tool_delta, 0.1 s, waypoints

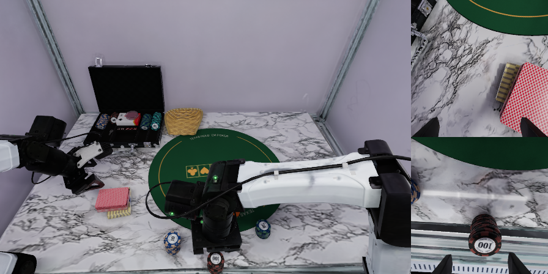R 26 557 242, -2 100 1, 100 2 10, 51. L -326 544 452, 36 84 41, 52 18 -83, 78. Camera 637, 1 65 76, 100 -1 0

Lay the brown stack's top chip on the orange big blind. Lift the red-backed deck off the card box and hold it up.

R488502501497498502499 L501525495482483517499
